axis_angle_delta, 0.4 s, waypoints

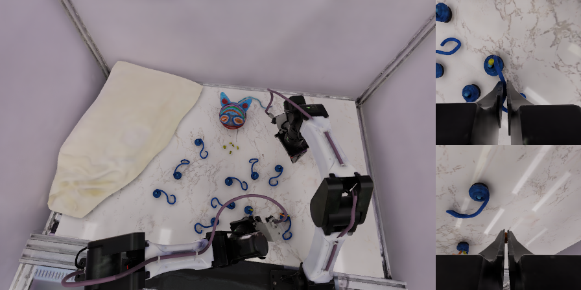R 394 -283 92, 5 -9 -100, 45 -89 10, 3. L 181 -130 38, 61 -47 -64, -78 -49 -39, 5. Camera 54 -30 864, 44 2 -90, 6 -100 1

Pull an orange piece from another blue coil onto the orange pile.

right position: 5.7 -5.9 -1.3; rotation: -0.50 -0.69 0.52 3.0; gripper: 0.0
left position: 0.0 0.0 0.0; rotation: -0.63 0.52 0.57 0.5; gripper: 0.0
